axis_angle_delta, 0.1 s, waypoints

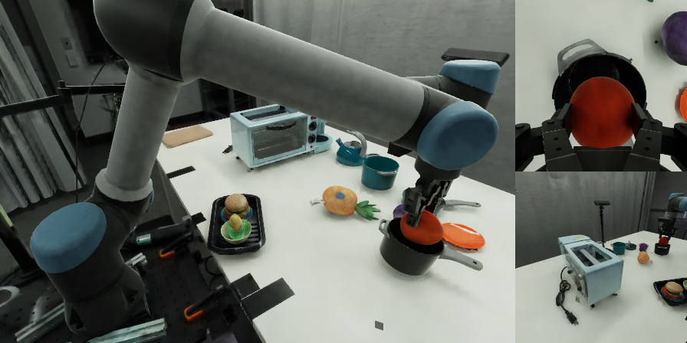R 629 -294 144, 1 0 -100, 100 0 1, 51. Camera 121 -479 512, 44 75 -50, 85 -53 -5

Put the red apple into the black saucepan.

position: 0.0 0.0 -2.9; rotation: -0.12 0.41 -0.90 0.8; gripper: 2.8
